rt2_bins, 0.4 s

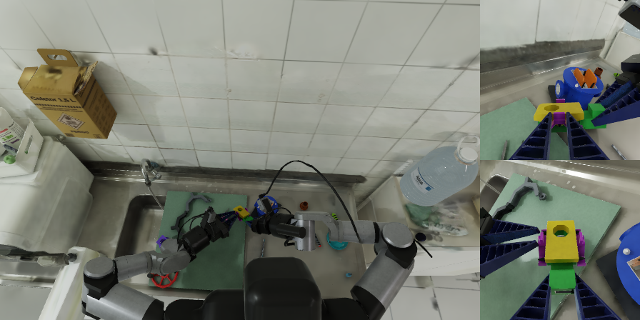R 360 19 103, 38 64 -66, 49 -75 -45, 26. L 385 78 118, 60 -77 -21, -72 -64 27, 19. Camera 58 50 1170, 48 0 -88, -2 -100 -1

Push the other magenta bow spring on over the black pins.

0 128 128 128 128 128 128 255 125 132 128 128 128 128 208
